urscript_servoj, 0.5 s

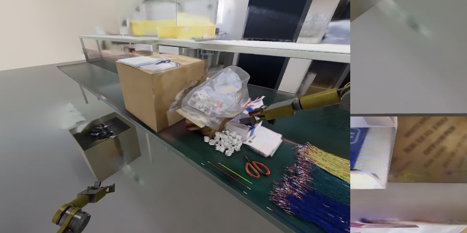R joints -39 44 -126 108 67 -67 3, 628 -334 164, 58 52 -62, -67 75 0, 82. L joints -79 -90 105 -100 19 44 -23, 568 423 -274, 74 1 -67, 2 -100 1, 83. Torso joints 27. Base. Camera 52 -2 533, 85 0 -53, 0 -100 -1
servoj([-0.6745, 0.7753, -2.2065, 1.8917, 1.1752, -1.1747, 0.0546]) # right
rq_move(3) # right
servoj([-1.3857, -1.5739, 1.8322, -1.7503, 0.3361, 0.7702, -0.4053]) # left
rq_move(0) # left
set_torso([0.027])
set_base([0.000, 0.000, 0.0000])

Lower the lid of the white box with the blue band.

servoj([-0.6453, 0.7770, -2.2503, 1.8755, 1.1783, -1.2460, 0.0637]) # right
rq_move(0) # right
set_base([0.000, 0.000, -0.0008])
